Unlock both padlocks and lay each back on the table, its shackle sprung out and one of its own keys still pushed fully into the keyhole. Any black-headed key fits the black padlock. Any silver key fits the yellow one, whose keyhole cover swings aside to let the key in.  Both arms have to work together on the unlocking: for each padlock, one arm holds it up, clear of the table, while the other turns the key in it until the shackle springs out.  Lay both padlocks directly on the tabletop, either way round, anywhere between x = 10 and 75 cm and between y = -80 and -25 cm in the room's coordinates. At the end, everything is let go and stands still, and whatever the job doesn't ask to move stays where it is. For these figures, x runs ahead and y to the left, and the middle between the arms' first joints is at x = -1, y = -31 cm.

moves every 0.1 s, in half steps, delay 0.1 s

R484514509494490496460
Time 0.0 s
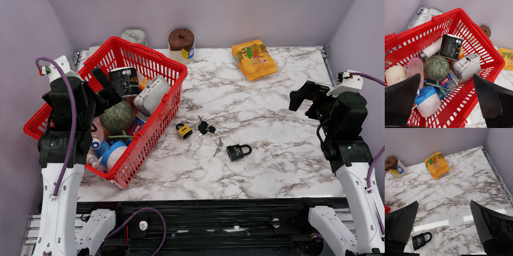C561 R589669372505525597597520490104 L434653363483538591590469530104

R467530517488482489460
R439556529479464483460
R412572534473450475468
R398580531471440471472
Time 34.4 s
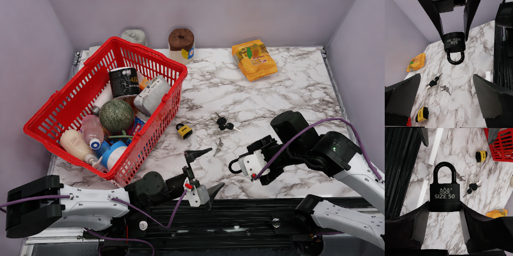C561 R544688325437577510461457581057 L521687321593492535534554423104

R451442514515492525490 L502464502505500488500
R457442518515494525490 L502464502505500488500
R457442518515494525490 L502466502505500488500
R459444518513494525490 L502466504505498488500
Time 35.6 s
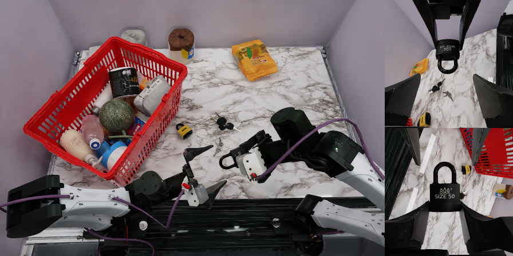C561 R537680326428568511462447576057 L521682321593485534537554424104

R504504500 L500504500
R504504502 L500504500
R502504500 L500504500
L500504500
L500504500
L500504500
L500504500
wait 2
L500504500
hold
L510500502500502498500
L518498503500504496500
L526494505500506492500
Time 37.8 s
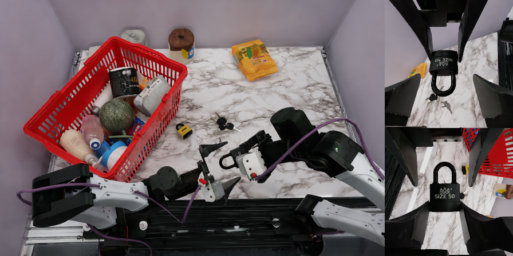C561 R537680326428568511462447576057 L532681323593484533536554424104

L514484507498502492500
L516488507498502494500
L518488509498502494500
L518486509498502494500
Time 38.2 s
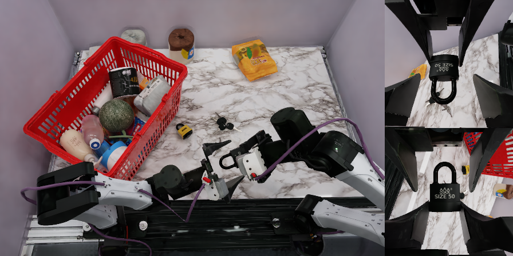C561 R537680326428568511462447576057 L534680324593483533536554424104

L512486507498502492500
L506490504498502494500
L500492504498502494500
L500490504498502494500
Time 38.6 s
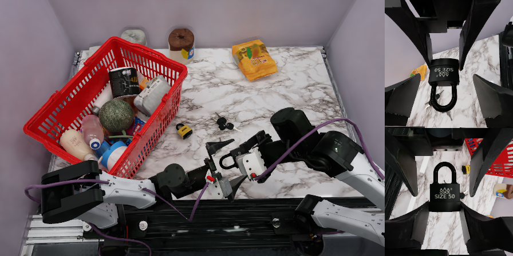C561 R537680326428569511462447576057 L536680325593483533537554424104

L500490502498502494500
L500490504498502494500
L500490502498502494500
L500494502
hold
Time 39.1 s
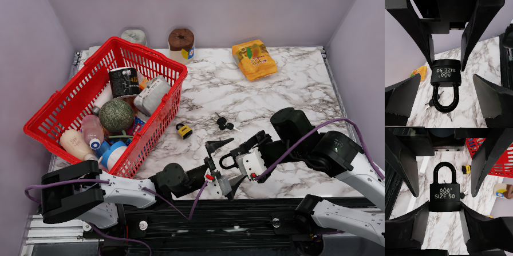C561 R537680326428569511462447576057 L536678325593481533538553424104

hold
hold
hold
hold
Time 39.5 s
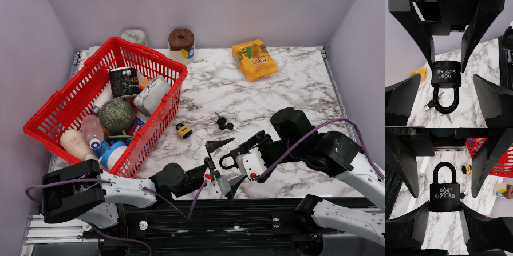C561 R537680326428569511462447576057 L536678325593480532537552423104

L500502500500500502460
L500502502500500502460
L500502500500500502460
L500502500500500500460
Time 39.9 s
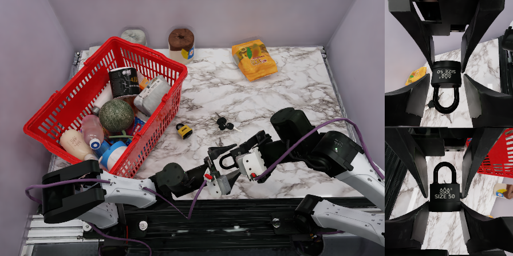C561 R537680326428569511462447576057 L536678325593480532537552423062

L500502500500500502460
L500502500500500502460
L500502500500500502460
L500502500500500502460
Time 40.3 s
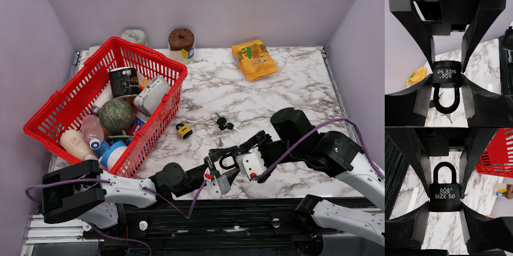C561 R537680326428569511462447576057 L536678325593480532538552423053

hold
hold
R502498500500500500528
R502498500500500500528
R520482497500500498526
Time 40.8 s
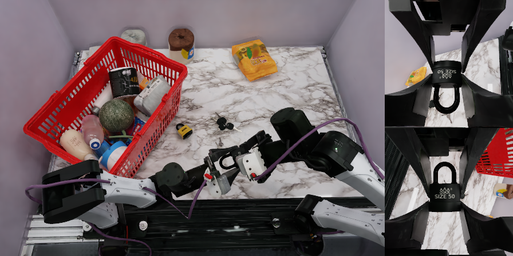C561 R537680326428568512462447576069 L536679325593482532537552423053

R536466494 L498486498502500494490
R545454516490510492500 L498472498505500488490
R542450534481518485500 L496468498505500486490
R519476563467528474500 L498480504502498490490
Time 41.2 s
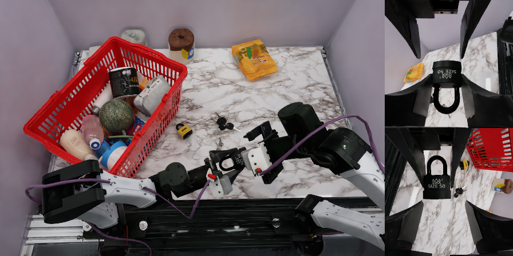C561 R541674329429568516466446577084 L536682325594486532534553422053

R500516580454534466500 L498490510502494494490
R490556590446540459460 L497512520500490504490
R496566596450548458460 L497532530497486512490
R502566594458552458471 L494548538495482518490
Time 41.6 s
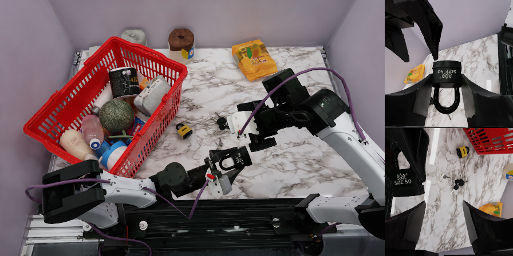C561 R537677347444582511474470592046 L536681326593485533536553423053

R504560594464554460500 L494562544495480524490
R506574592466556458500 L492566544495478526490
R508590588466556456500 L490566544495478528490
R512602581468554454500 L488564542495478528490
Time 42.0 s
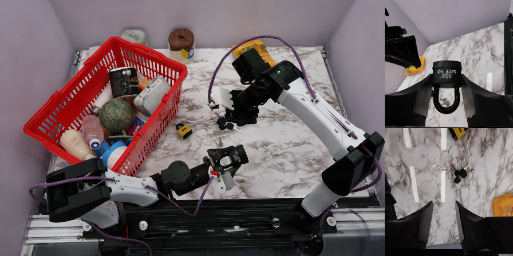C561 R534685362459591510490485598044 L535688330592493539536553424053

R517608575472554455500 L486562543497478526490
R521614567476552457500 L484564543497478528490
R525620559478550457500 L482566541497478528490
R530616545482544461500 L480560539497480528490
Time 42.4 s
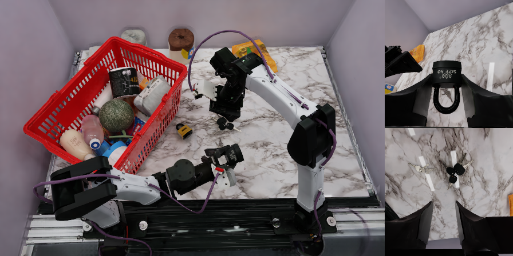C561 R531706377481598505514498599044 L533697335588506547536555425053

R529612533486536465500 L480554535499482526490
R529584513489526475500 L483544529499484522490
R524558507495516484500 L487536525501486518490
R518526503498510490500 L491526518501490514490
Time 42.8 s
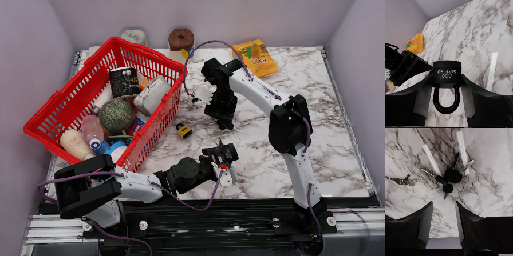C561 R533721381493600500526501596044 L531703338585513551536557426053

R520516497498506492500 L493516516502492510490
R523512489494506492500 L493510514502494506490
R523512487492504492500 L495508512502494506490
R523506487492504492500 L495506512504494506490
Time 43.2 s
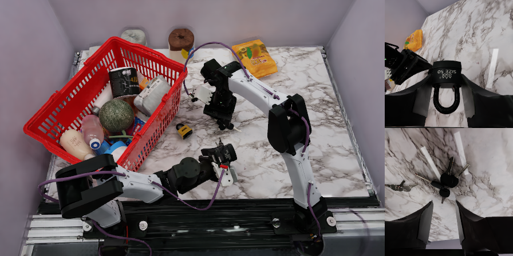C561 R532723383493600503528499596044 L530704339584516553535558426053

R523506487492504492500 L498506510504494506490
R521504487492504492500 L498506508502496504490
R519504485494502492500 L498508506
R513506485494500494500 L498506502
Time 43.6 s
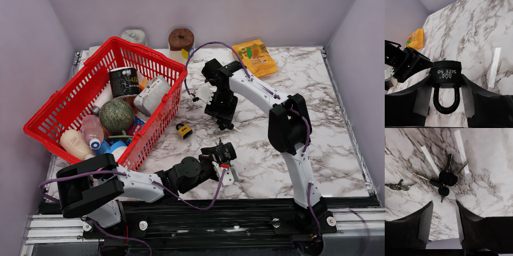C561 R534723383495600502530500595044 L530705340582517554536559428053

R507504488496500496500 L498504502
R502500494
hold
R496498502
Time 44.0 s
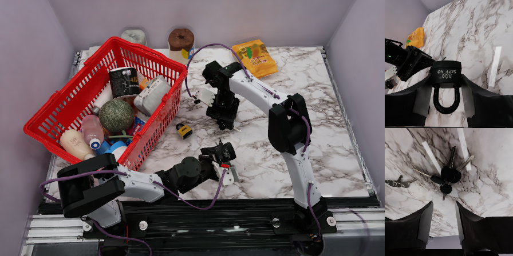C561 R536724381497600500530501595044 L530705340582517555536559428053

R496498502
R496498502
R496498502
R496498502
R498498502
hold
hold
R498498502
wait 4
R498504502500494500500
R498512500500488500500
R500518500500482500500
R502524500500480500500
R502524500500478500500
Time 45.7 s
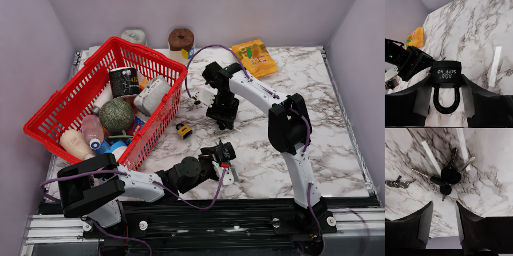C561 R536726381497600499526502596044 L530705340582517555536559428053

R500520502502476502500
R498522504502480502500
R498522504502486502500
R496514506502490504500
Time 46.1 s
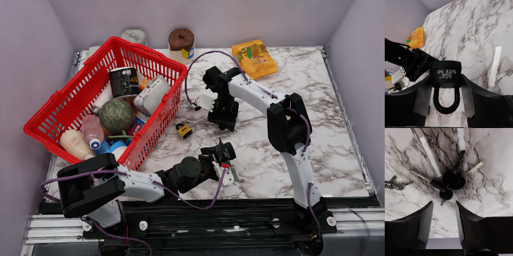C561 R537730380498600498520502598044 L530705340582517555536559428053

R496514504502492502500
R496516502502494502500
R496518500
R498520500
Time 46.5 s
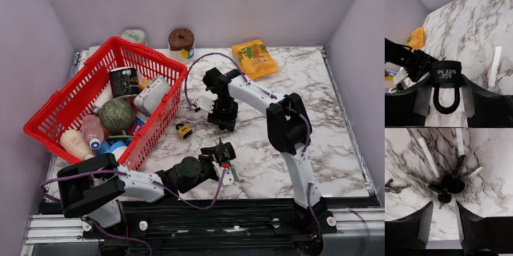C561 R537732381497600499518501598044 L530705340582517555536559428053

R498520500
R498518500
R498514500
R498510500
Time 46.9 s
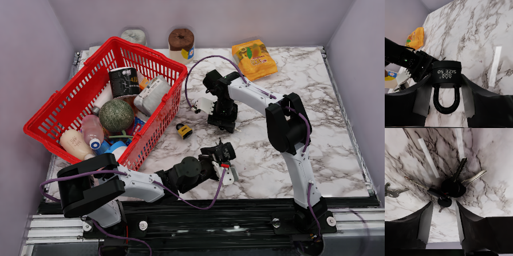C561 R537734381497600500518501598044 L530705340582517555536559428053

R498510500
R498510500
R498510500
R498510500
R498508500
R498508500
R498502500
R498492500
R490488500
R482482499
R484486499
R488490499
R496502498
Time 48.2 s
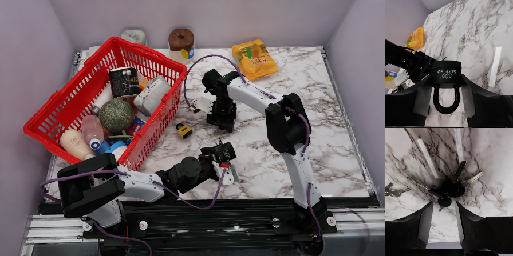C561 R535732381496600501517500599044 L530705340582517555536559428053

R500508498
R500512498
R500514498
R500514496
R502514494
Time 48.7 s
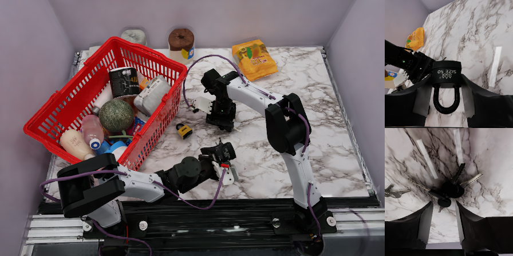C561 R535732382496600502517499599044 L530705340582517555536559428053

R502514494
R502512494
R502510494
R502510494
R502508496
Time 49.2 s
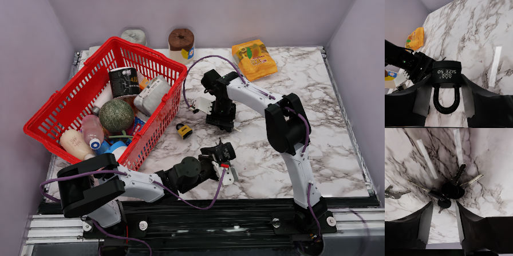C561 R535733381496600501516500599044 L530705340582517555536559428053

R502506496
R500504496
R500504496
R500504496496500500460
R500504496496500500460
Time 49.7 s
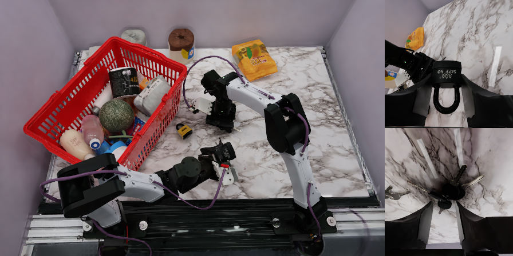C561 R535734381496600501516500599038 L530705340582517555536559428053

R500504496496500500468
R500504496496500500475
R500504496496500500475
R498504496498500500475
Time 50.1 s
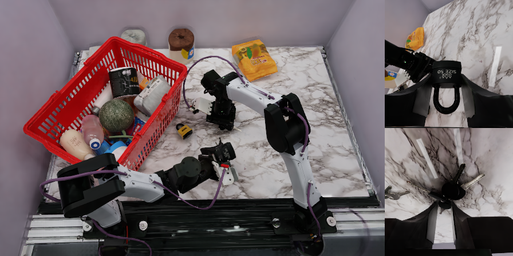C561 R535734382497600501516500599026 L530705340582517555536559428053

R498504496
R498504496
R500504496
R500504496
R500504496
R500504496
R500476496498502502490 L500498502500498500490
R500448498498504502490 L498496504500496498490
R506428498499528512490 L498494510500494498490
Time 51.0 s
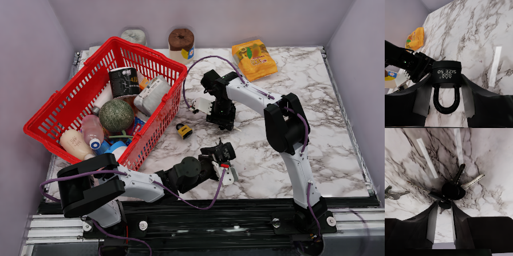C561 R535733381497600499516502599026 L530705340582517555536559428053

R514410503505552518490 L495492514500492496490
R522414501507574526490 L495490518498488494490
R528408505511588531490 L495488520498486492490
R526406507512594535490 L495486520498486492490
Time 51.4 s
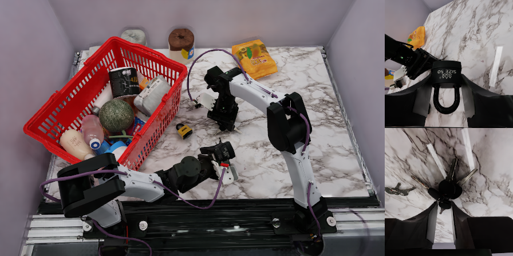C561 R538729379491599495540508591026 L529705342581517557538559429053

R513412513514596539490 L495482522498486490490
R505420516514594541490 L497480524498486490490
R501428516512594543490 L497478524499486488490
R501430518512594543490 L499478522499486488490
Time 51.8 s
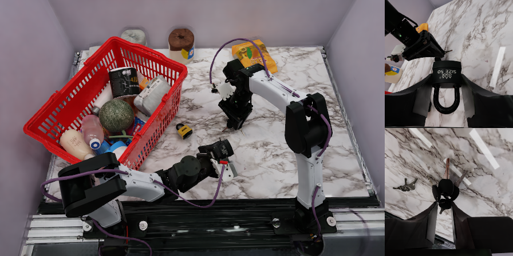C561 R542724377480598500570515569026 L528705344578516560541559430053

R499426522512594545490 L499476522499486486490
R499422524512592547490 L501474522499486486490
R497418528512592549490 L501472524499486486490
R499418526510590550490 L501470524499486486490
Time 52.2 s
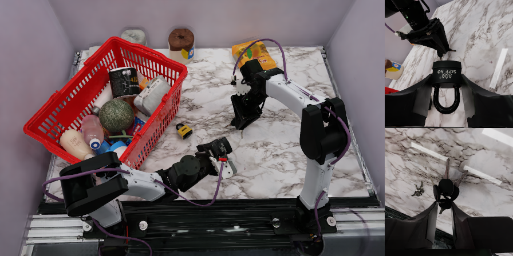C561 R544720376466594510591530528026 L526705346575515564546557432053

R499416526508588552490 L501468524499486486490
R497416524508586554490 L503466526499486484490
R495414522505584556490 L503466526499486484490
R485414511508574552490 L505464524501486484490
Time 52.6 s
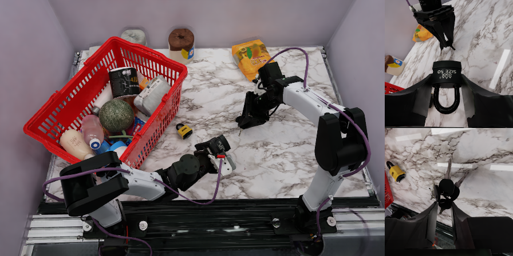C561 R546716374456587521587547487026 L525705348573514567551555434053

R476416505508566548490 L507462524501488484490
R466424498512546537490 L509462520501490484490
R460432498517530527490 L511462519501492484490
R470442509519518517490 L511466517501492486490
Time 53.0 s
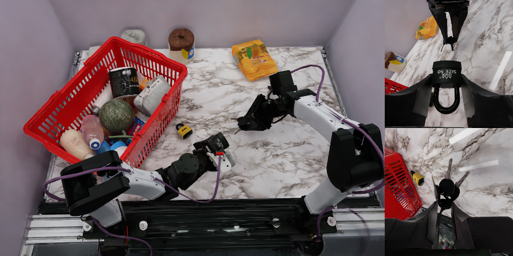C561 R544711371450581529573558463026 L524704350570513570554554436053

R477450515520510511490 L513466513501494488490
R489454522520508507490 L513468513501494488490
R495456522522508507490 L514468511502496490490
R497458522522506505490 L512474509502496492490
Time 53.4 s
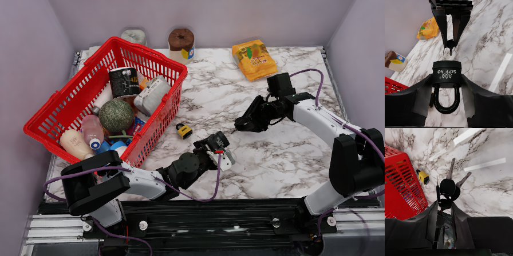C561 R542710370449580530570559461026 L525702351570510571557552437053

R497458522522506505490 L506486504
R497460520520504505490
R499470516516504503490
R500488510508502500490
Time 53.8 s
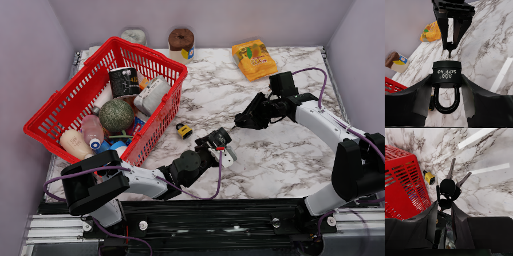C561 R541705372447577537568564464026 L525700352569508572559552438053

R502502504
R502510498
R500510496
R500508496
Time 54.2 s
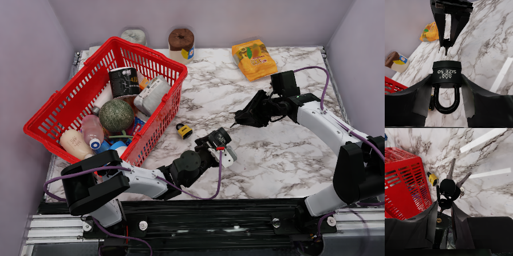C561 R541704373447575540568565466026 L525700352568508572559552438053

R500506498
R500504500
R500504500
R500504500
R500504500
R500504500
R500504500
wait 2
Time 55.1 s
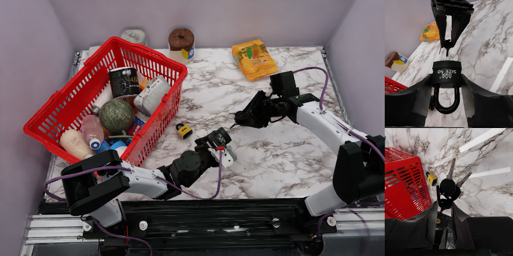C561 R541705373448576539568565465026 L525700352568508572559552438053

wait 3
R494496492
R489494485502500502490
R485492479504498504490
R485490477
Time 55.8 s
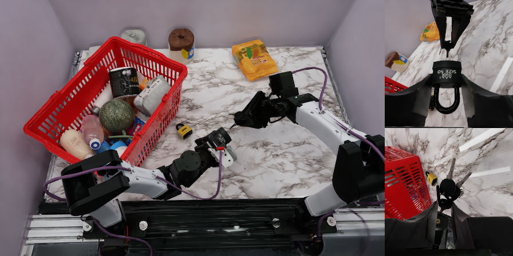C561 R540705371447576537568564465026 L525700352568508572559552438053

R489486479506500504490
R489476485510502504490
R489476487512502507490
R489478487512502507490
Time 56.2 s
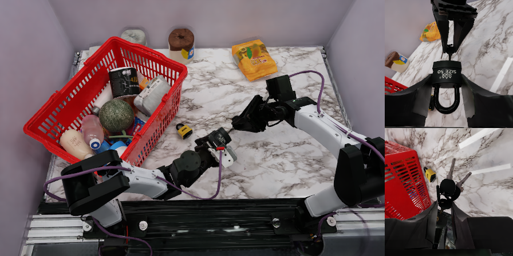C561 R539706368446576536568564465026 L525700352568508572559552438053

R490480492510502504490
R494482498510502504490
R496484502508502502490
R500484504508502502490
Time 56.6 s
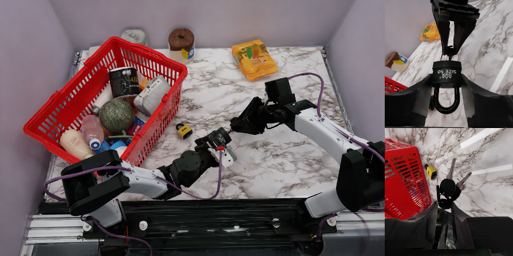C561 R537705367445575537567566466026 L525700352568508572559552438053

R500484504508502502490
R500484504508502502490
R500486504508502502490
R500490502506502502490
hold
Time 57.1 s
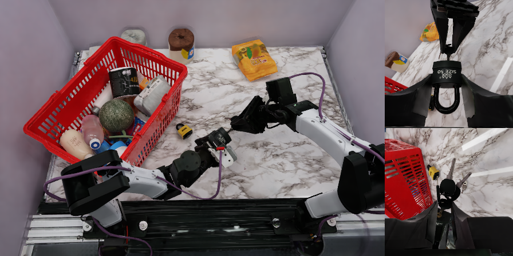C561 R537703367445574539567567467026 L525700352568508572559552438053

hold
hold
hold
hold
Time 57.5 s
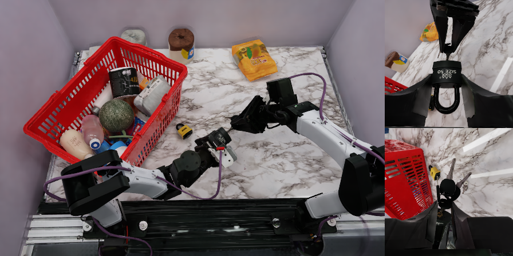C561 R537703367445573541566568468026 L525700352568508572559552438053

R496500496500502498490
R494496494502502496490
R492494492
R494490494
R498494494
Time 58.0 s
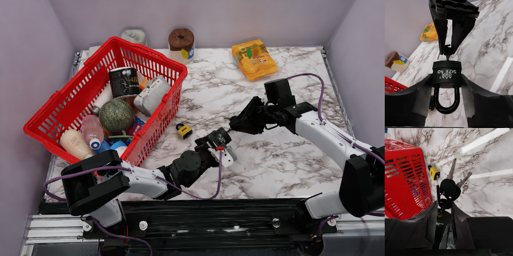C561 R536702367447573542567567468026 L525700352568508572559552438053

R496500494
R498508494
R498510496
R502506494
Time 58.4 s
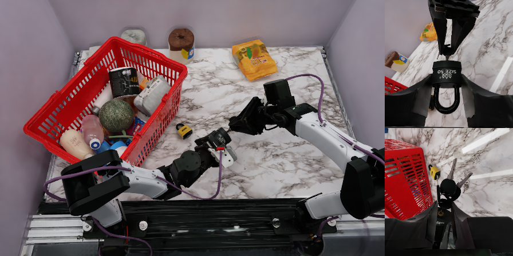C561 R536703366446573542567567468026 L525700352568509572559552438053

R504500492
R504492494 L500494500
R504488494 L500494500
R498492498 L500496500
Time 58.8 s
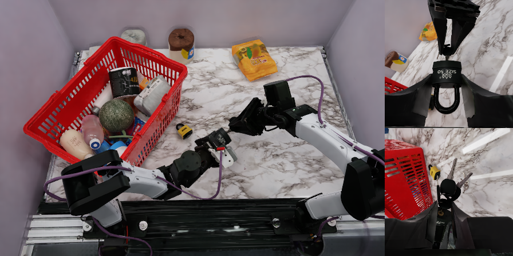C561 R536703366446573542566568468026 L525700352569509572559552438053

R494496502
R494502502
R494506504
R498504500
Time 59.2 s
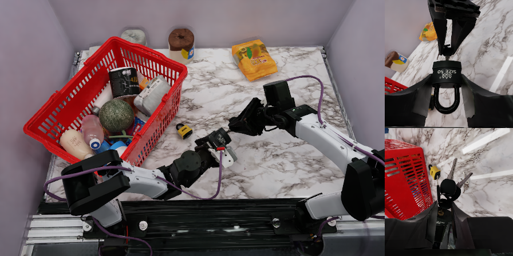C561 R535703365446573542567567468026 L525700352568509572559552438053

R500502498
R500500496
R498496496
R498498496
R498498494
R498498494
R498500494
R498500494
